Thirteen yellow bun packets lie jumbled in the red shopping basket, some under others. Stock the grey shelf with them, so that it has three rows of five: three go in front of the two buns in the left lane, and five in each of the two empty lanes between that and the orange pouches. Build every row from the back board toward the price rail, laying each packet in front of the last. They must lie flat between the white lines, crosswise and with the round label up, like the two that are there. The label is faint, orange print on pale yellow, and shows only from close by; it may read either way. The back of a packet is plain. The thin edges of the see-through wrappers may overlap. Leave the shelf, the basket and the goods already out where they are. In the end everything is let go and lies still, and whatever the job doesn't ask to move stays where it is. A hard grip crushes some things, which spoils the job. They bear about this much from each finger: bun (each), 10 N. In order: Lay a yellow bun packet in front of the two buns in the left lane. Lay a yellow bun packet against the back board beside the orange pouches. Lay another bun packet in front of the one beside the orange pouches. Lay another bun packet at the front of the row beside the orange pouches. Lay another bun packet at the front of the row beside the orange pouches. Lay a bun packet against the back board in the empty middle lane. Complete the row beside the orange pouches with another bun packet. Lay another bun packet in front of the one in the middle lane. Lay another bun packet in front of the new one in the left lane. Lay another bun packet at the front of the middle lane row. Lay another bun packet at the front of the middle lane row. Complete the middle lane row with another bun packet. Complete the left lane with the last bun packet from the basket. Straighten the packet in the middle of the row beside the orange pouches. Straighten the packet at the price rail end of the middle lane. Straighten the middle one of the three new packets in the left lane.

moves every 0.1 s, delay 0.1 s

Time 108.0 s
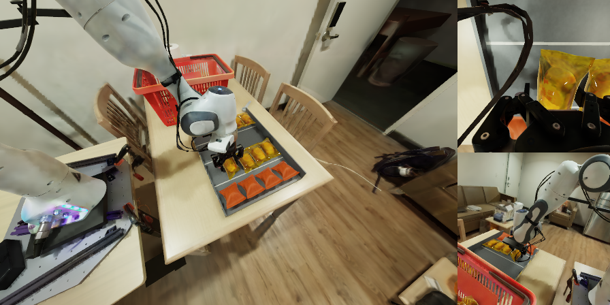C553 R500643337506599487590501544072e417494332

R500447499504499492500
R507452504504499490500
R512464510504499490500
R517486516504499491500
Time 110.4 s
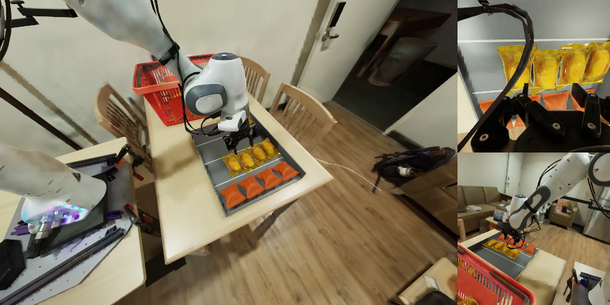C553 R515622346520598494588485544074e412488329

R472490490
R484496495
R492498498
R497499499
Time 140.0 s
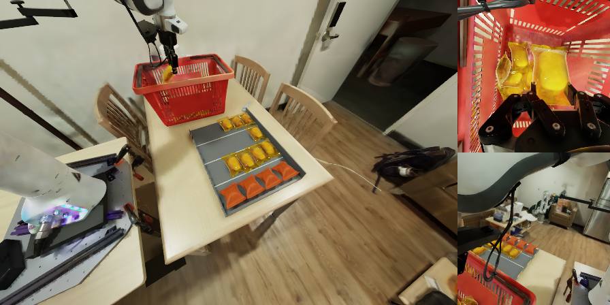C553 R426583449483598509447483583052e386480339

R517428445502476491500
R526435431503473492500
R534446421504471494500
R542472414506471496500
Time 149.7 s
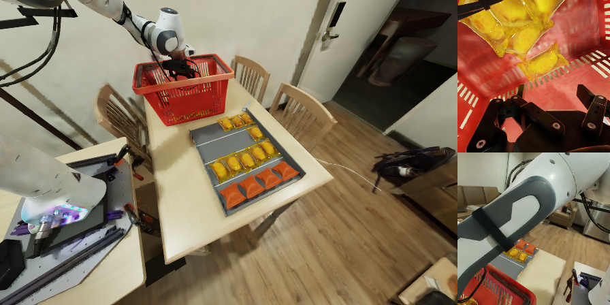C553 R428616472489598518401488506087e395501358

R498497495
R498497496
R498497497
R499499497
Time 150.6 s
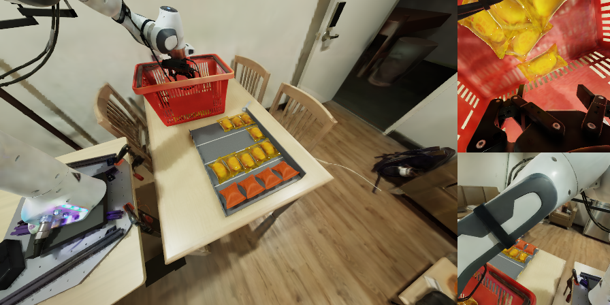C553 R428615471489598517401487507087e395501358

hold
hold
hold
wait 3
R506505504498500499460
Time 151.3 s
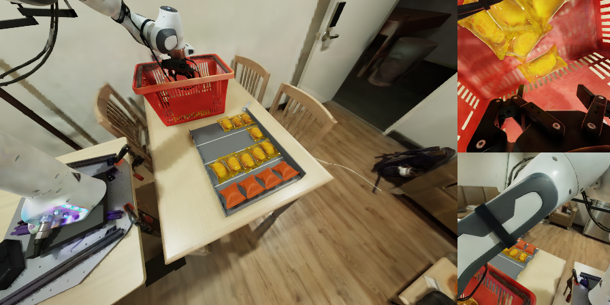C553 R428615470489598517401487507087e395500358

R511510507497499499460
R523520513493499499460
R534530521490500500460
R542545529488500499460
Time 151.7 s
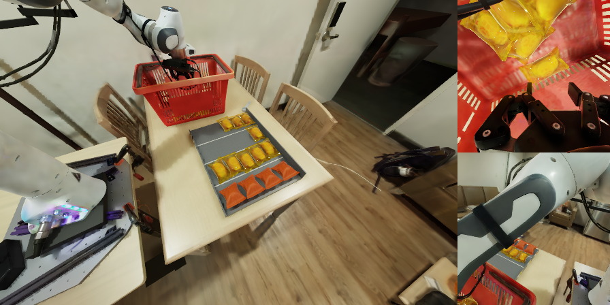C553 R430616469489599513401488506059e396503359

R544554534488500499460
R534550532491500499460
R523550530495500498468
R514545527498500498478
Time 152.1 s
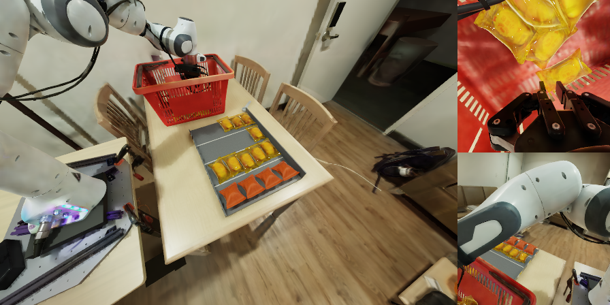C553 R440627473487599502401487507020e401521367

R506539520499500498487
R502534515
R501529512
R501525509
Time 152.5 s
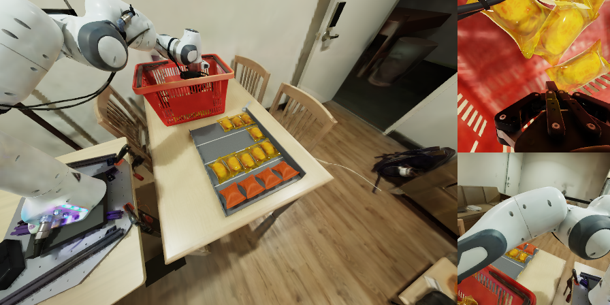C553 R442637476487599501401487508002e402535370

R501523508
R501524506
R501519506499500497498
R500515506499500497498
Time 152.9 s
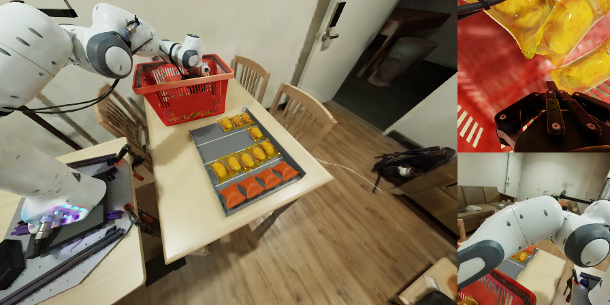C553 R442642477487599501401487508002e402540371

R495510504499500497498
R490507501
R491507501
R494506500
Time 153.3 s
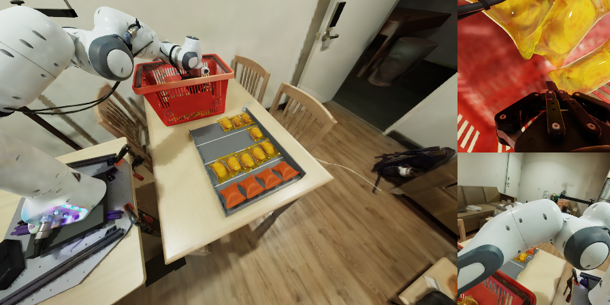C553 R441644477487599501401487508002e402541371

R492504492
R490503486
R486502480
R482500476
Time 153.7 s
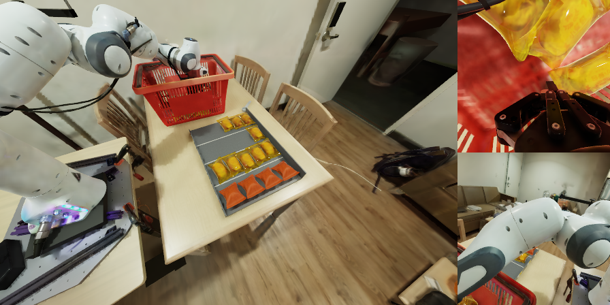C553 R439646477488599502401488508002e401540371

R481499474
R480498473
R480498472
R480499472
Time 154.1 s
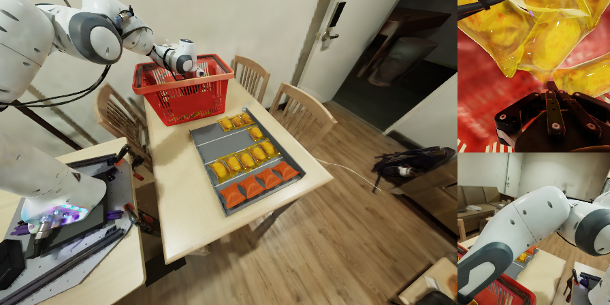C553 R435646473489599501401489507002e400530370

R480499472
R480499473
R480499474
R480498475
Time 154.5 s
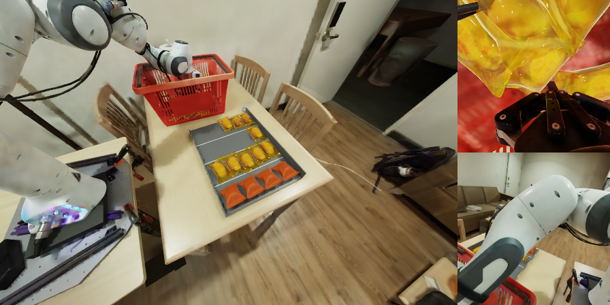C553 R430646465489599500401489507002e398521368

R484498481
R489498488
R493490493
R496484497
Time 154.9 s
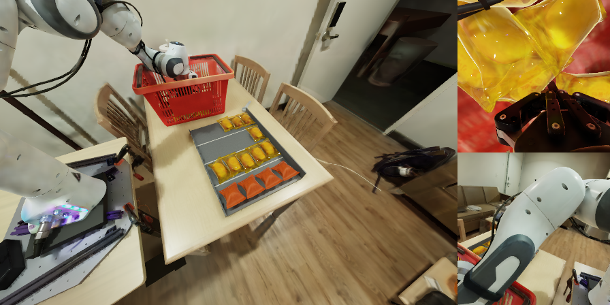C553 R426646460490599500401490507002e397515366

R497468499501500500498
R496456500
R490453499502489501498
R483455497504479503498
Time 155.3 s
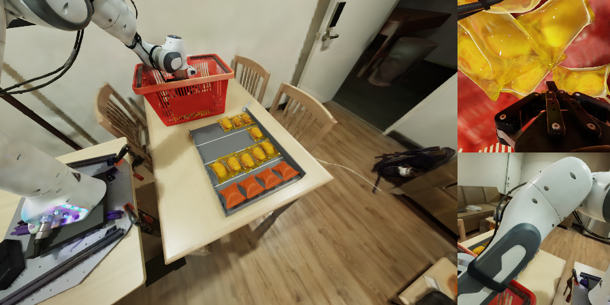C553 R426638461491600501401490506002e396510364

R478465496506470503540
R477475494507465504540
R478480494507463503540
R479482495508462502540
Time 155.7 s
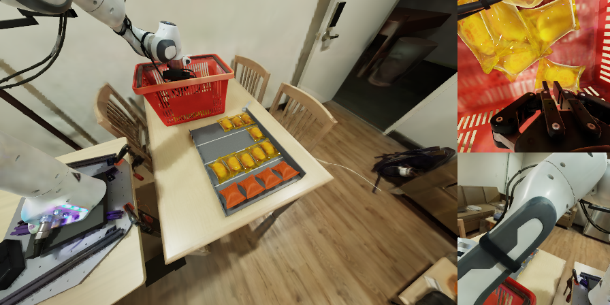C553 R420626462487599505403488478019e395503359

R480481497509462501540
R481479499510463501537
R484480499510467500528
R487482500509471500519
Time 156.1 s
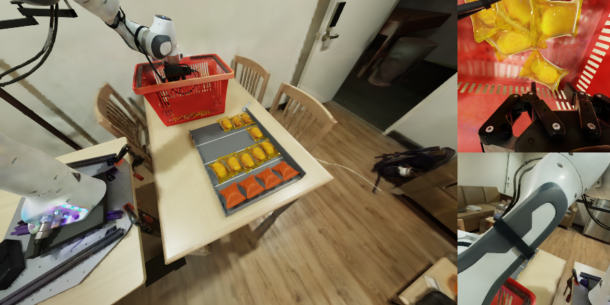C553 R413621461483598507418490444056e396498355

R493489499506481500509
R497495500504489499500
R501499500503494499500
R501501501502496500500
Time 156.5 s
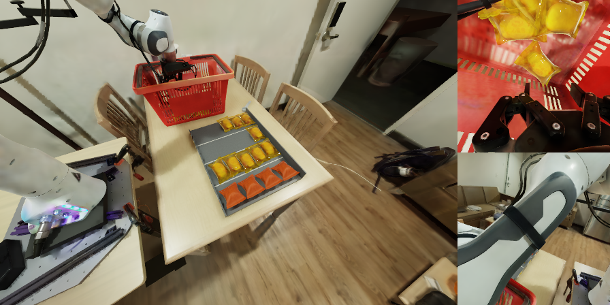C553 R410617460481598509429493430070e397496353

R502501502502498500500
R502500503
R502500503
R501500502
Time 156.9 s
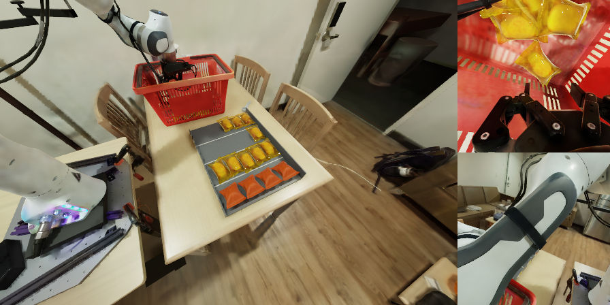C553 R411617460482598509430494428070e397496353

hold
hold
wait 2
R500503501501497501506
R501506501502493501506
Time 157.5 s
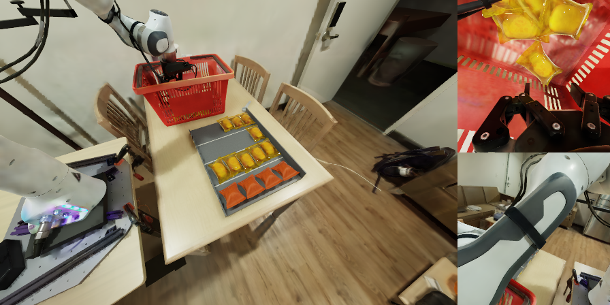C553 R411617461482598510431494428070e397496352

R504512501504486501496
R506518502506481501491
R509526503508474501490
R510532504510469500500
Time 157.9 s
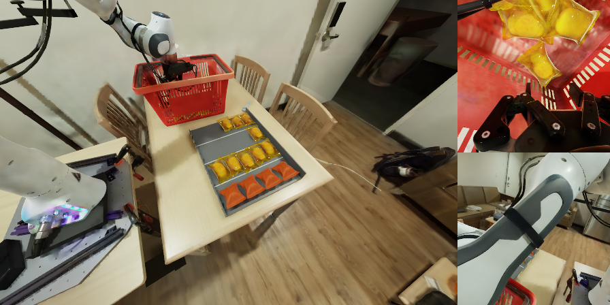C553 R412619460480597511442497418066e399497352

R512536505511465500500
R513537506512463499500
R511539508512465499500
R509540510511468499500
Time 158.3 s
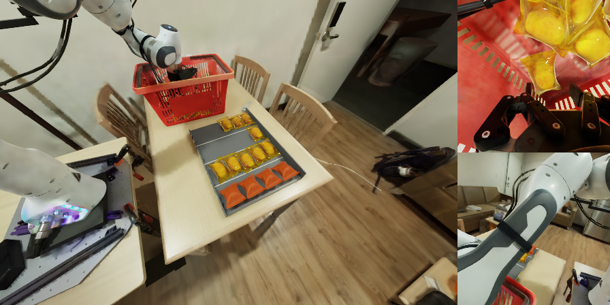C553 R414627459476596514474507404066e406502352

R504540513508477500500
R500539515506485500500
R498534516503492500500
R497529515502496500500
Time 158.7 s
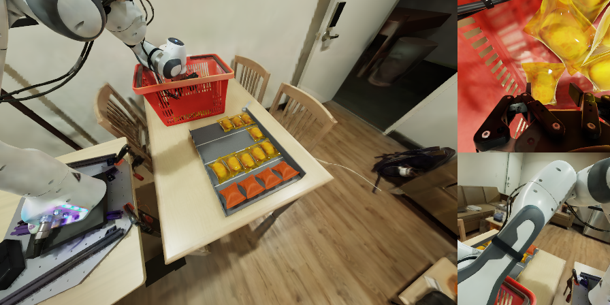C553 R415636459473595515495515401066e411508353

R498526514
R498525514
R499520511
R500517508
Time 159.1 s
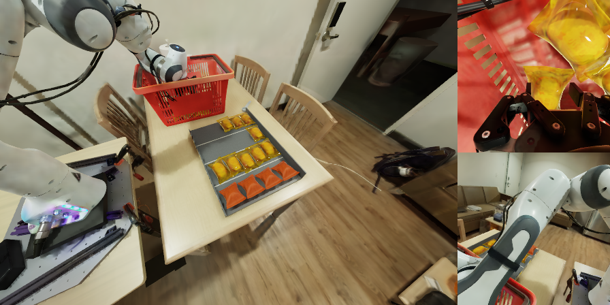C553 R413642461472595517498517401066e413513355

R502513507499500499486
R504509507499500499486
R505507507499500499490
R504506505
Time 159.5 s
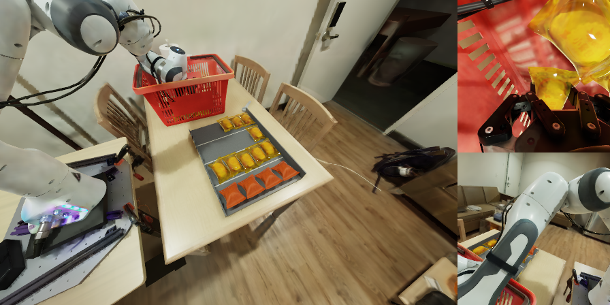C553 R413644462472594517499517401053e413515356

R505500502
R506493499
R510476494
R514459489498502499500
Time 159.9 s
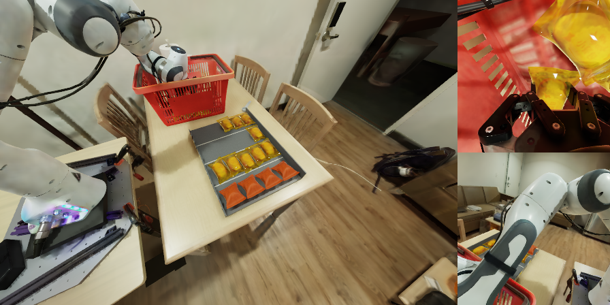C553 R414644463472595517499517402052e413515356

R516436478496506497500
R515419467494509497500
R511407455492512496500
R507403446491514496500
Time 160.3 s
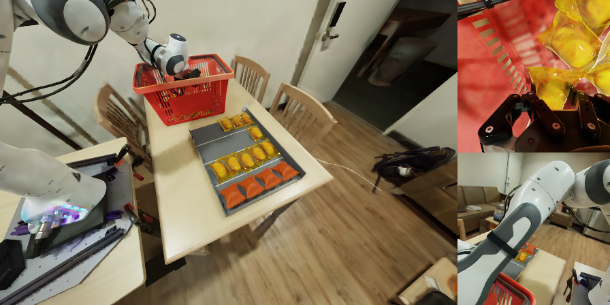C553 R421630462476596517495517402052e411507352

R505404441491516496500
R504407438491516496500
R504410437492517495500
R505413437492517495500
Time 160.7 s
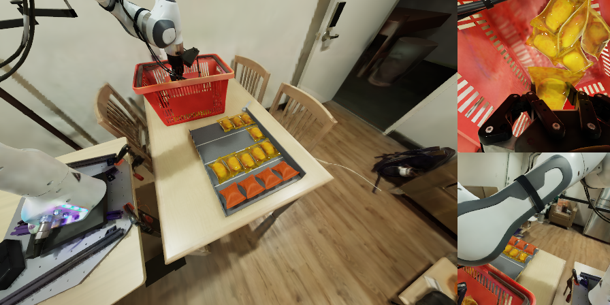C553 R426603453483598514484511402052e403489341

R500439449494513497500
R496465461496509499500
R492489473497506501500
R491502480497505502500
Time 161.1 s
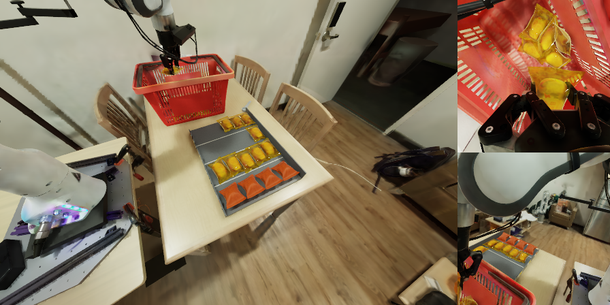C553 R429583443490599512475509403052e393479331

R492505484498504503500
R494502486498504502500
R496499489499503501500
R497496492
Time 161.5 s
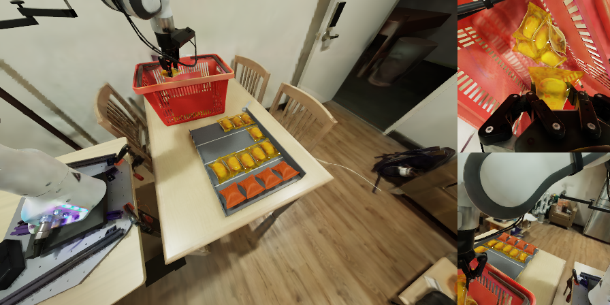C553 R427585440488599510473507404052e392478330

R497495495
R497496498
R498498499
hold
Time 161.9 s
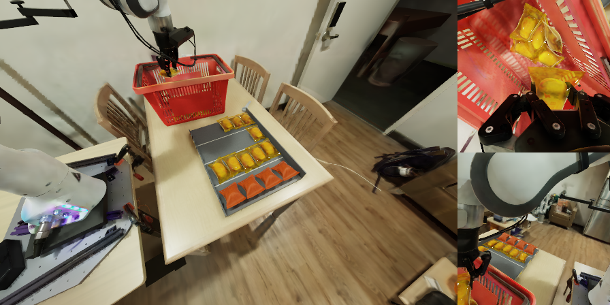C553 R427584438489599510471506404052e390477329

R500501502
R500502502
R501501503
R501501503
R501501503
R501501502
R501501502
R501502502
R503495497500501501500
R505489492501503501500
R511476480501505501500
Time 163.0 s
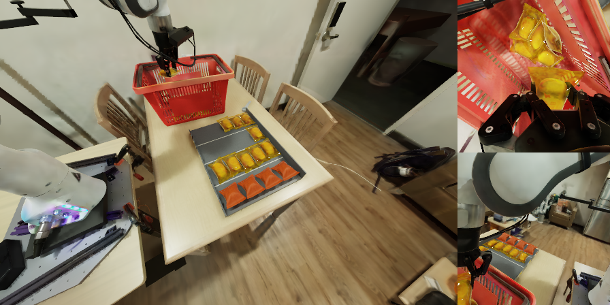C553 R427584438489599510471506405052e390476328

R516463468501507500500
R532459452501510499500
R545460439502512498500
R559471432502513498500
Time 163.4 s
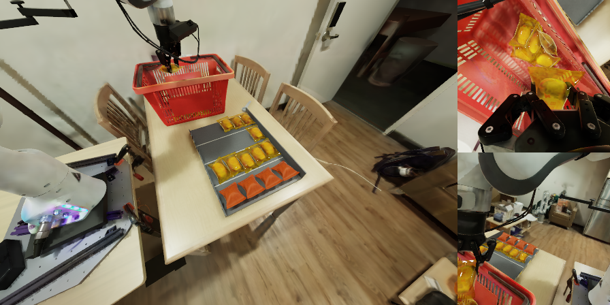C553 R434576432488598513462507408052e388474324

R567481430502513498500
R571492434502513499500
R571499439503513500500
R571511445503513500500
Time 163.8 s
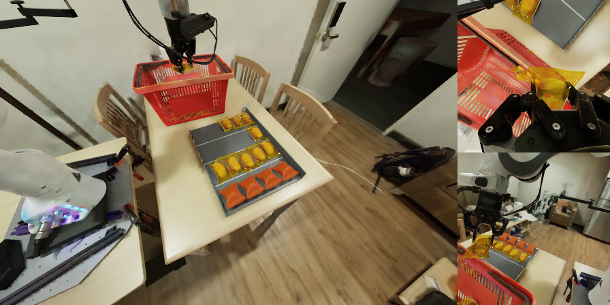C553 R455570413492598516448510415052e385471317

R571521450504513500500
R570538460504513500500
R568552468505513501500
R565565476505513501500
